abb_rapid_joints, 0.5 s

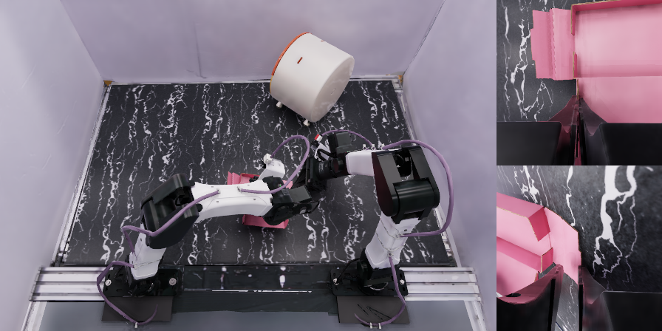R joints 10 104 47 -11 -43 23, 286 -129 19, 15 71 -69, 0 -69 -72, 16. L joints -70 116 85 -63 -50 -58, 220 25 82, 71 30 -64, -2 -89 -45, 2. Camera -194 11 966, 51 1 -86, 0 -100 -1
T_ROB_R: MoveAbsJ [10.4,104.3,47.5,-11.3,-42.8,23.4], vmax, fine, tool0;
T_ROB_R: g_MoveTo 16.1;
T_ROB_L: MoveAbsJ [-69.7,115.8,84.8,-63.4,-49.9,-58.3], vmax, fine, tool0;
T_ROB_L: g_MoveTo 1.5;

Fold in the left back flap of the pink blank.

T_ROB_R: MoveAbsJ [10.1,103.0,48.0,-12.4,-43.6,22.8], vmax, fine, tool0;
T_ROB_R: g_MoveTo 17.0;
T_ROB_L: MoveAbsJ [-71.0,123.2,96.0,-78.6,-53.4,-62.7], vmax, fine, tool0;
T_ROB_L: g_MoveTo 0.0;
